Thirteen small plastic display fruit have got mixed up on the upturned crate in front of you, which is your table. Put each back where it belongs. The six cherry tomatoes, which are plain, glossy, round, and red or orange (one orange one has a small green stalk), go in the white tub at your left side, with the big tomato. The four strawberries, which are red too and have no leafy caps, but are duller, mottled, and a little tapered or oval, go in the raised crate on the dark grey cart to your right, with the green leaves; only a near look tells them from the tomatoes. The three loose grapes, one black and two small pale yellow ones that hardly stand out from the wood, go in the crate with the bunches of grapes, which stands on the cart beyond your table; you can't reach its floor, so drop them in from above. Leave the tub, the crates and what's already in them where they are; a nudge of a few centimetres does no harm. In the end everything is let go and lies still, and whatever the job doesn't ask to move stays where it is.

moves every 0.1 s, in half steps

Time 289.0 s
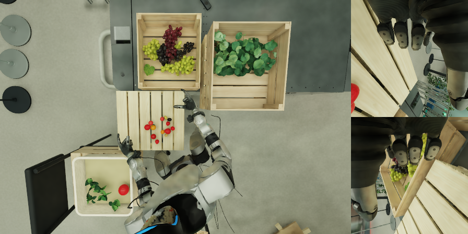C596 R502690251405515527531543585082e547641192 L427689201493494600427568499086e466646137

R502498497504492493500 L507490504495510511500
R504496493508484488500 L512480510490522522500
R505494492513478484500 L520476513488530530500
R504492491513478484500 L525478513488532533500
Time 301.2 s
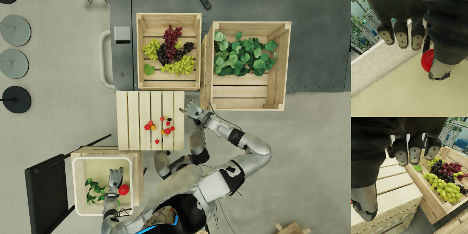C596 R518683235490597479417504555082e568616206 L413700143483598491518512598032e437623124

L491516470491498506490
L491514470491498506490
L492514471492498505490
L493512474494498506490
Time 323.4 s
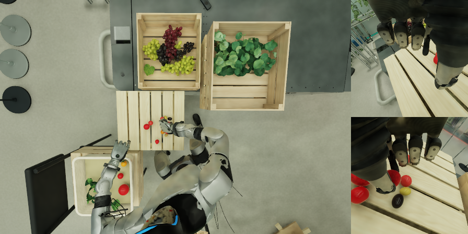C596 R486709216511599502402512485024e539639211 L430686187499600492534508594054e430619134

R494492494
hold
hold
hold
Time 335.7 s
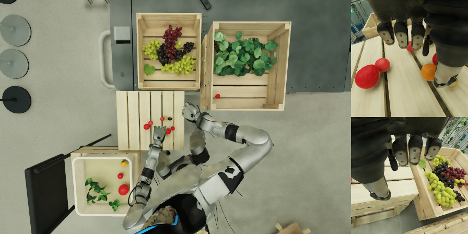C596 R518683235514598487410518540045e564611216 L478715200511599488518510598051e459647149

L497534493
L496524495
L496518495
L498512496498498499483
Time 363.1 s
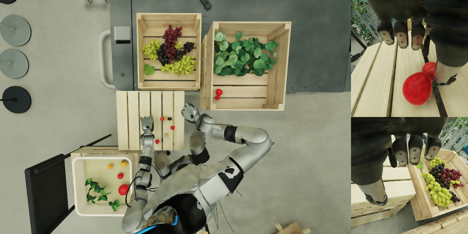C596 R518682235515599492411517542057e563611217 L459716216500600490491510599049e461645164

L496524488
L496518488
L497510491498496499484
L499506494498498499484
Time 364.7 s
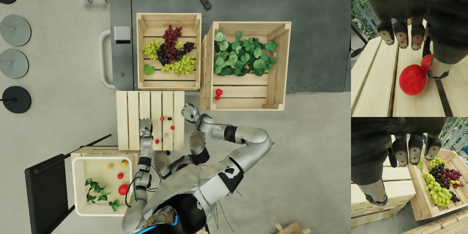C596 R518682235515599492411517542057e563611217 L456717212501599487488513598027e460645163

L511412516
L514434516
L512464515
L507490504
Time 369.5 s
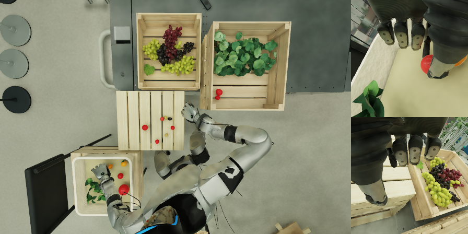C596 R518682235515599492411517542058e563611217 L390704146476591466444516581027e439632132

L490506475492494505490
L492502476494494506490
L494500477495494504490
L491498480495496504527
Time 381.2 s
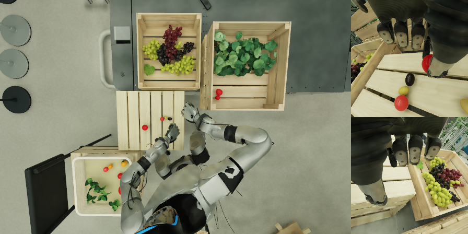C596 R518682235515599492411517542058e563611217 L492707206483598506584511553025e451641167

L436480466500490496490
L446472470502490494490
L447466471502490494490
L447464468502488494490
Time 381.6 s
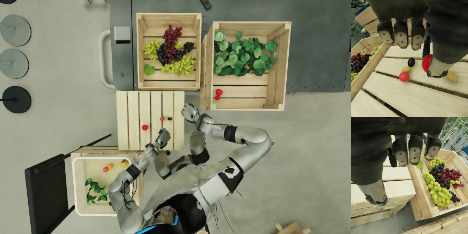C596 R518682235515599492411517542058e563611217 L479703200483599504581511558025e440637160

L446462465500488496490
L448460466502488497490
L450458467502490497490
L447460468502488497490
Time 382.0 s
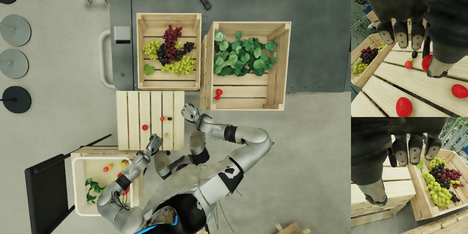C596 R518682235515599492411517542058e563611217 L468697193484599503576511564024e432630151

L446460465502488497490
L447462464501488498490
L446464463501488498490
L446464463501488498490
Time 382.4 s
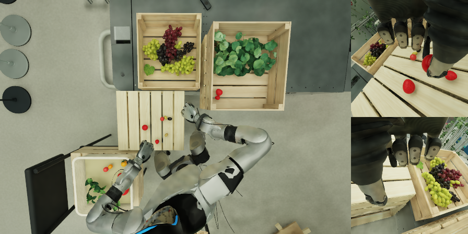C596 R518682235515599492411517542058e563611217 L456690185484599501571510570024e427619143

L442468460500488500490
L441468459502488501490
L440472457501488503490
L438476455501486503490
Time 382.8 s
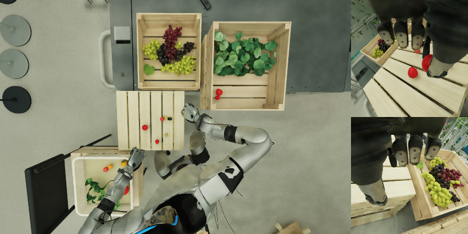C596 R518682235515599492411517542058e563611217 L447685178484599501566511574024e426610137

L437480454500486504490
L432484451500486504490
L428490446498486506490
L427496443496484507490
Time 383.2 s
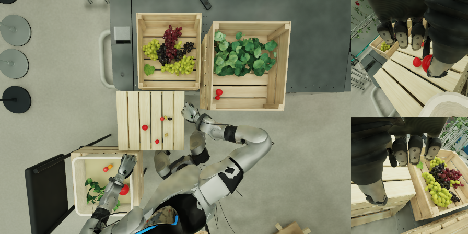C596 R518682235515599492411517542058e563611217 L435682170482598500559510580024e427603133

L426504441495484508490
L426508438495482508490
L425514435495482511490
L424516434494482513490
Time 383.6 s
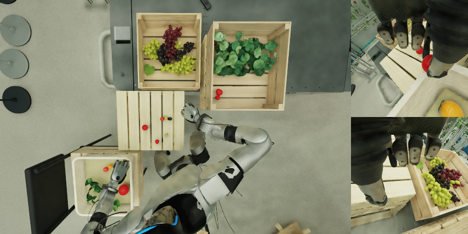C596 R518682235515599492411517542058e563611217 L425684162480598498551512585024e427603132

L425524435494482513490
L427530436494482513490
L430538436493482515490
L430540436491480518490
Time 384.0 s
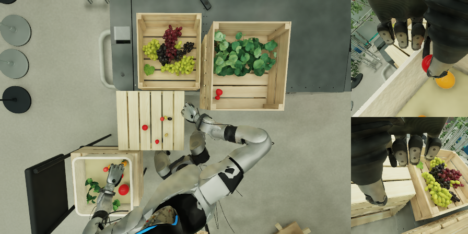C596 R518682235515599492411517542058e563611217 L417689155477597496543514589024e428608132

L435542439491480518490
L440536445491484518490
L448528452491486518490
L453522458492488516490
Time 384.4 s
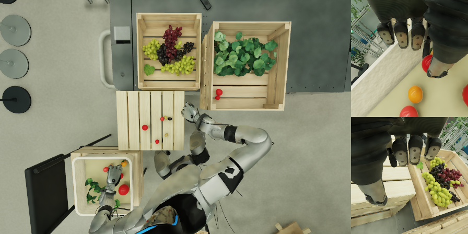C596 R518682235515599492411517542058e563611217 L410698148471595491533519593024e430619133

L463518462491490513490
L468514465492492512490
L471510467492492512490
L475508469492492509490
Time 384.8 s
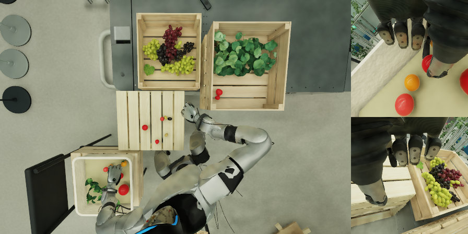C596 R518682235515599492411517542058e563611217 L407702147468594489529521594024e433624133

L473506471492494509490
L476506470492494509490
L476502470492494509490
L478498471492496509490
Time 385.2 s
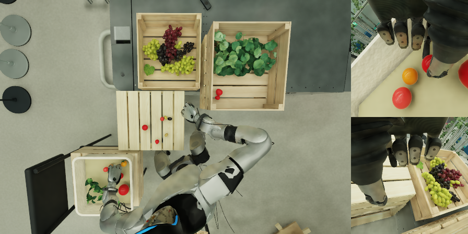C596 R518682235515599492411517542058e563611217 L406705145466593487525522594024e435628134

L481498474493496507490
L485498476494498506527
L484494478494498506527
L484492478494498506520
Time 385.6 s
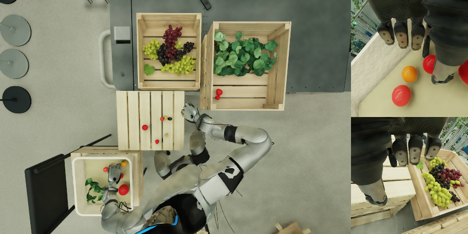C596 R518682235515599492411517542058e563611217 L406705145466593487525523594043e435629135

L486492477494498506505
L485492476494498506500
L486494484495498504500
L489496491
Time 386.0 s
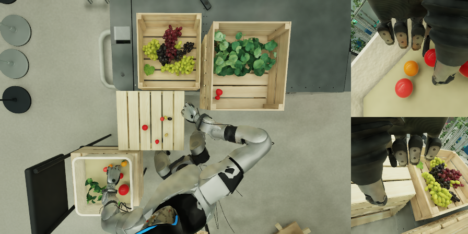C596 R518682235515599492411517542058e563611217 L404704143464592485523525594044e435629134

L499500494
L498500496
hold
hold
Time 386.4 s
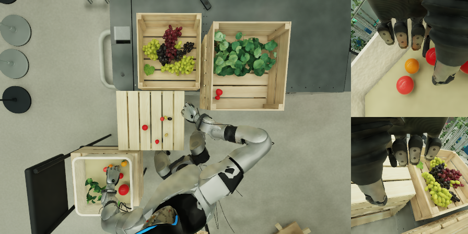C596 R518682235515599492411517542058e563611217 L403704142463592484523526594044e435628134

L504502500
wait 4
L502472501
L500444500
L503422521508504488500
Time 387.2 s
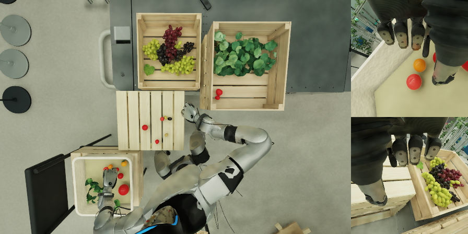C596 R518682235515599492411517542058e563611217 L401697141463591483522526594044e431620132

L513424546517504478500
L520434558515502476500
L531450563513500480500
L539464565508500484519
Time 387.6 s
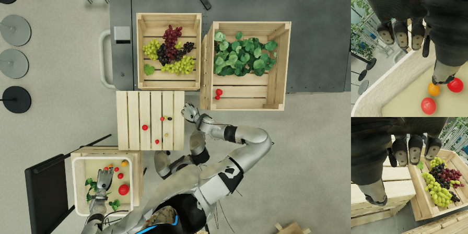C596 R518682235515599492411517542058e563611217 L404685150474596490524516596049e428607132

L540470566506500487519
L543478570505500489509
L544482571507500490500
L544488571505500492500
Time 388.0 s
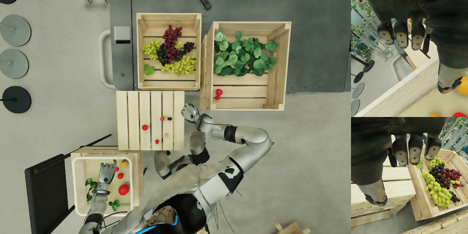C596 R518682235515599492411517542058e563611217 L410682160480598492524513596062e427603132

L544490571504500493500
L543496573503500495500
L545500574503500495500
L545504574504500493500
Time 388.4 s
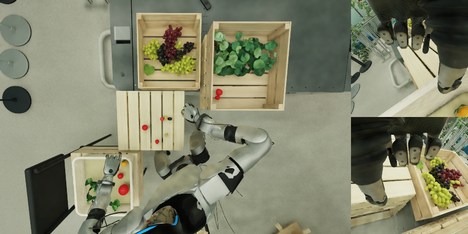C596 R518682235515599492411517542058e563611217 L419683171485598491523512596062e426604134

L545506574504500493500
L543510573503500495500
L544512571503498495500
L543514570505498496500
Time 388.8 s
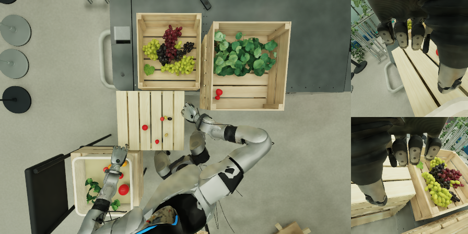C596 R518682235515599492411517542058e563611217 L428687182490599490523512596062e426610138

L543516570505498496500
L541518569505498496500
L535520568506496499500
L536520566506496499500
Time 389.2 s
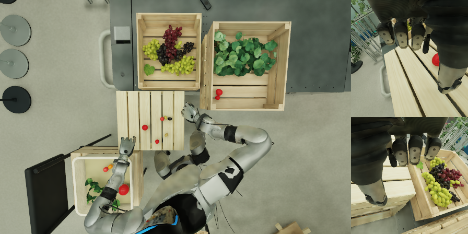C596 R518682235515599492411517542058e563611217 L437692191494599489522512597062e427619144

L536520566506496499500
L537520564503496499500
L540522564503496499500
L523510546e519530522
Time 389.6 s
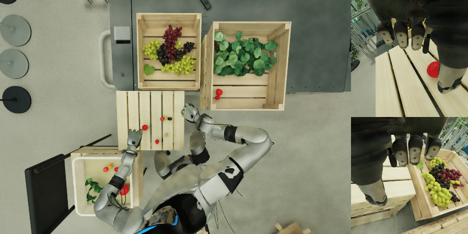C596 R518682235515599492411517542058e563611217 L445698199496599488521512597062e431628150

L518506538504496500500
L522504543504496500500
L532504549506498499500
L512498536506498502500
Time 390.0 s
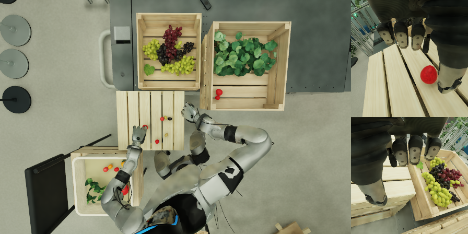C596 R518682235515599492411517542058e563611217 L450701203498599486519514597062e434632153

L510494533507500500500
L514492533507500500500
L521492535507500500500
L517492532507500500500
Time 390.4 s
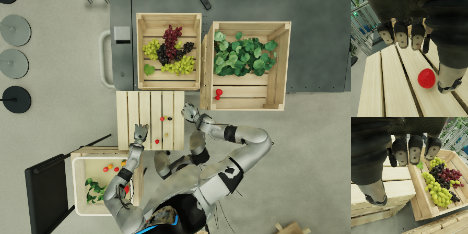C596 R518682235515599492411517542058e563611217 L452703205498599486518514597062e436634155

L514490530506500502500
L514490530506500502500
L515492531507500500500
L515492529507500500500
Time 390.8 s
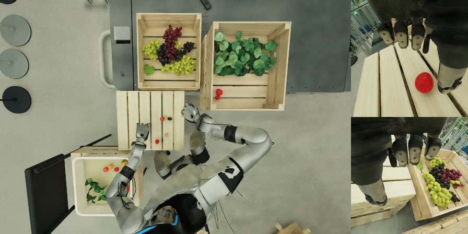C596 R518682235515599492411517542058e563611217 L454704207499599486517514598062e438635157

L510490525507502500500
L505486522507502500500
L503486521507502500500
L506486520507502500500
L506486520507502500500
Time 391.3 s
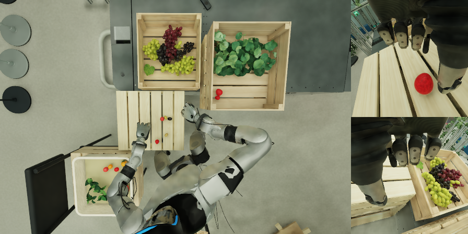C596 R518682235515599492411517542058e563611217 L455704207498599486517514598062e438636157

L506486520507502500500
L505488518
L503490514
L502494508
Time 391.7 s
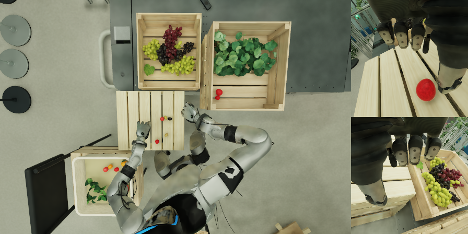C596 R518682235515599492411517542058e563611217 L455702209498599489517512598062e438636158

L502498504
hold
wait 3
L480518494
L461536487
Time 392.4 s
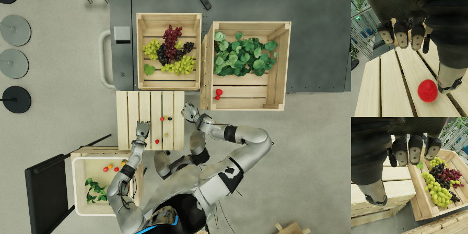C596 R518682235515599492411517542058e563611217 L454704210498599490518510598062e439636158

L458552485
L464560482
L476558485
L485554486
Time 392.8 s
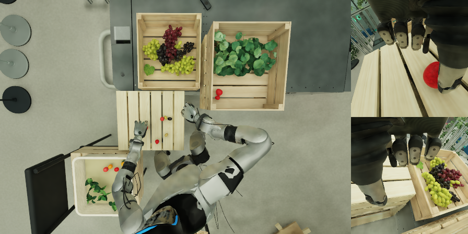C596 R518682235515599492411517542058e563611217 L449712209498600491518509598062e443639161

L491542485
L490534486
L491524487
L495516490
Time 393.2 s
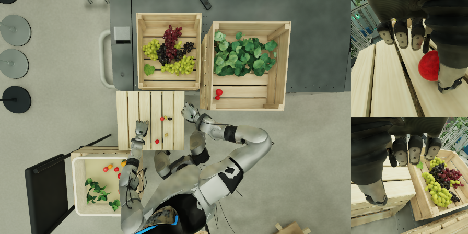C596 R518682235515599492411517542058e563611217 L449717209499600490518510598062e449641165

L494508491497500501481
L497506493497500501481
L499504494497502501492
L499504494
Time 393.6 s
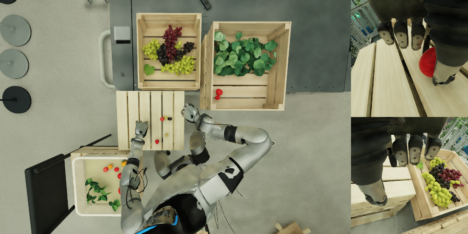C596 R518682235515599492411517542058e563611217 L449718208498599490517510598046e449641165

L499502494
L497502493
L499502497498500499460
L498502499500498500460
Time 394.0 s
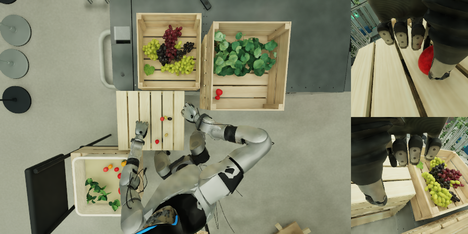C596 R518682235515599492411517542058e563611217 L449718208498599489518511598033e449641165

L498502499500500500470
L500500500500500500470
L501500498500500500470
L501482498
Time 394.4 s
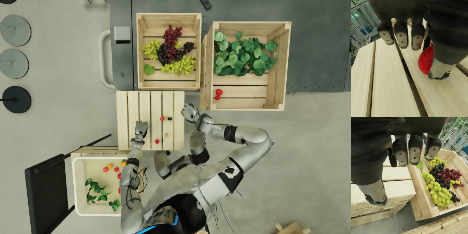C596 R518682235515599492411517542058e563611217 L448718207498599489518511598033e448641165

L500464500
L508438503
L518420509
L518438512
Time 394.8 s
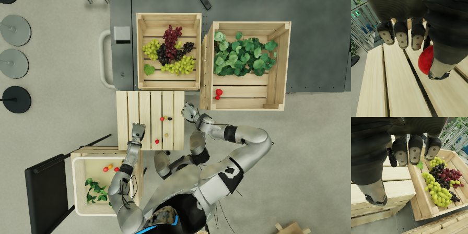C596 R518682235515599492411517542058e563611217 L447709206497599487517513598033e439636158

L519468515
L510488514
L499492509
L499494509
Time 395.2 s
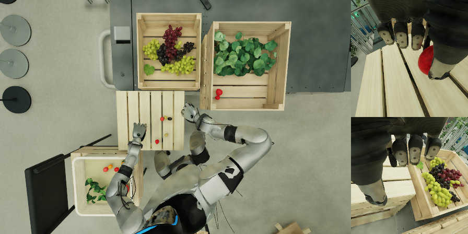C596 R518682235515599492411517542058e563611217 L449707206499599488518512598033e438635158

L496494509
L497496505
L498498503
hold
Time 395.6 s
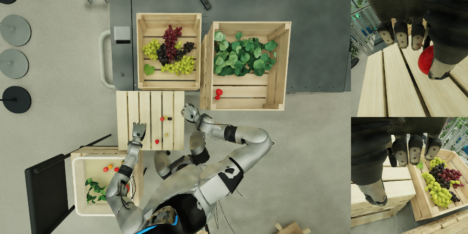C596 R518682235515599492411517542058e563611217 L449706207499599489518511598033e438636158

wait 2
L524506504503504499490
L549514505506508499490
L564520503507510497490
L565522499506510499490
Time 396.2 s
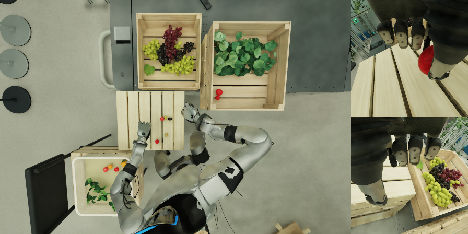C596 R518682235515599492411517542058e563611217 L457708209500600493522507597033e442638159

L563524498506508499490
L566526497504510500490
L560528491504510500490
L551526490503508502490
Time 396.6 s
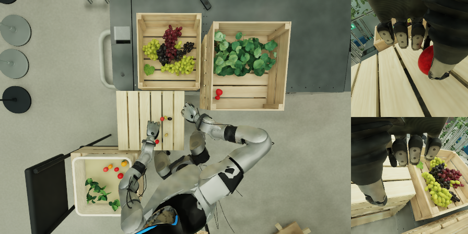C596 R518682235515599492411517542058e563611217 L468712209500600497526503597033e449642160

L541524488502506501490
L533522490502506501490
L528520490502506501490
L526518488500506500490
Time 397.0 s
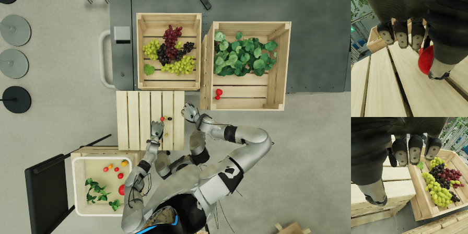C596 R518682235515599492411517542058e563611217 L473715209500600499528501596033e454644161

L522516488
L522514488500506500490
L524514489
L524514489
